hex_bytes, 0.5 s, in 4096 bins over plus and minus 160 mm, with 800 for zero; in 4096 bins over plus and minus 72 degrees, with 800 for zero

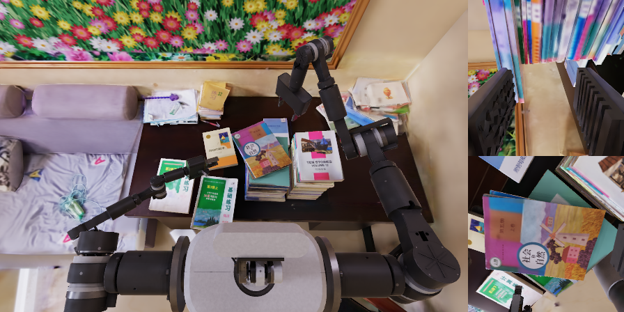R 210 856 603, 1 100 -1, 57 -1 -82, 80. L -98 1117 497, 89 19 41, -17 98 -7, 34. Camera 1342, -1 91 43, 100 1 0

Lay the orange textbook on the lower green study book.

80080080080080080000093B718A06906873815B31
